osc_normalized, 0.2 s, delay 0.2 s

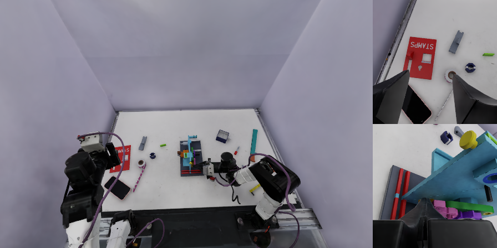R 264 -20 80, 9 98 -17, 82 2 57, 0. L 240 359 322, 91 20 -36, 21 -98 -1, 60. Camera -55 41 878, 62 -2 -79, -4 -100 0

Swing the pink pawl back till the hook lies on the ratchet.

[-0.002, 0.000, -0.004, 0.000, 0.000, 0.000, 1.00, 0.000, 0.000, 0.000, 0.000, 0.000, 0.000, -0.26]
